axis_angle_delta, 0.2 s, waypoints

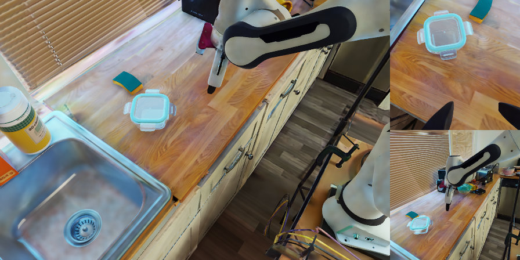R 515 -108 343, 15 4 -99, 24 -97 -1, 72. Camera 282 473 984, 26 -50 -82, -89 -46 0

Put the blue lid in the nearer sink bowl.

position: 7.4 6.1 -1.6; rotation: -0.09 0.36 0.93 9.5; gripper: 8.0
